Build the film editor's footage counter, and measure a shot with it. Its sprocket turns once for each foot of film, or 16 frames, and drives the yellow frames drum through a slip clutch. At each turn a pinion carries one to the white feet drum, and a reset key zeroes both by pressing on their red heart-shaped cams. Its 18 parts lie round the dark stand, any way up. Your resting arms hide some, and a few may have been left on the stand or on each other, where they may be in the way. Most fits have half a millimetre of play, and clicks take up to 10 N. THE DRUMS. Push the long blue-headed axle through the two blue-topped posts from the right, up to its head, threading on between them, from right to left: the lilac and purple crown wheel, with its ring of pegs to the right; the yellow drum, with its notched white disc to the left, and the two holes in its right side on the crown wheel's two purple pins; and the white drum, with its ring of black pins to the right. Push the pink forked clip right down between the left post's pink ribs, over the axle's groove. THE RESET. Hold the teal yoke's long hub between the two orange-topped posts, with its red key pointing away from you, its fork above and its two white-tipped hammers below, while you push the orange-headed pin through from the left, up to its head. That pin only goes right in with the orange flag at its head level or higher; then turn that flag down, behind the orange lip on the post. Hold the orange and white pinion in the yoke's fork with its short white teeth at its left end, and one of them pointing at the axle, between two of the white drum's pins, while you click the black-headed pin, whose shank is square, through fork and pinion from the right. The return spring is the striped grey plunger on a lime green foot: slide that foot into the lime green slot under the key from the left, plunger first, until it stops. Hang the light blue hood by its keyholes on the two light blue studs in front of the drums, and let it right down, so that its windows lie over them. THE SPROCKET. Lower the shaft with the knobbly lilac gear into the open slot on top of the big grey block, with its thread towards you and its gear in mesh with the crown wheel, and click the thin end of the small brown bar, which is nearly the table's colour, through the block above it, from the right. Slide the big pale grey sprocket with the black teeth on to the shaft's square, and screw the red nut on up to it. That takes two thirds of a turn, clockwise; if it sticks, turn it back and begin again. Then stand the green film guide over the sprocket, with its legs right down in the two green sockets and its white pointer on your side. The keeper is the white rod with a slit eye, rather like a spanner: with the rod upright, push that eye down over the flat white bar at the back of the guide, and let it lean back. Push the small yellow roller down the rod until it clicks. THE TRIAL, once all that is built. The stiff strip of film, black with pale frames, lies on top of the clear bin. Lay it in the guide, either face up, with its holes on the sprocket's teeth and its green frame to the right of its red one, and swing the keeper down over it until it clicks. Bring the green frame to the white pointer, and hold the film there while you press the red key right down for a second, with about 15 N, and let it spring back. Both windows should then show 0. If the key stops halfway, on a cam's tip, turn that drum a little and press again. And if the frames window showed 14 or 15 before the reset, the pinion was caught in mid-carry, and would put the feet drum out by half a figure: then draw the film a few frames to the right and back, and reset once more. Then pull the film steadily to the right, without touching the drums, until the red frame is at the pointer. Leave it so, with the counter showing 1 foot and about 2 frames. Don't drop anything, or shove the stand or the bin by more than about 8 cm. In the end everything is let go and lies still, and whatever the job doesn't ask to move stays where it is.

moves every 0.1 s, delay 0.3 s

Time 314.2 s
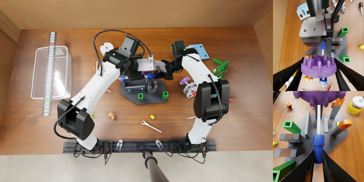C573 R526698338435576496495501600019 L509681339546586524508523403072

hold
R501498501
R501498501
R500498501
R500498501
R500498501
R500498501
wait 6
R505500501
R509500501500499499490
R512501501
R515502501
R522502501
R526502502
R528502502
R528502502
